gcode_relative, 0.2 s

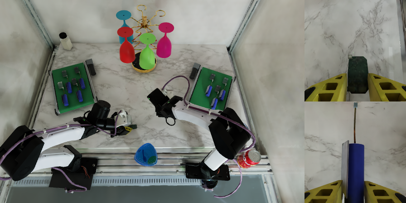R 279 -105 66, 47 -5 -88, 0 -100 5, 22. L 178 68 69, 17 -80 -58, -98 -21 -1, 23. Camera -175 -30 946, 49 0 -87, 4 -100 3

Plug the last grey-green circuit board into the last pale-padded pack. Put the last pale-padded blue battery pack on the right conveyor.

T1 G91 G1 X3.7 Y-7.8 Z0.3 A0.1 B-0.3 C8.3 S0.0
T2 G91 G1 X5.8 Y-6.4 Z3.0 A0.0 B-0.2 C0.4 S0.0
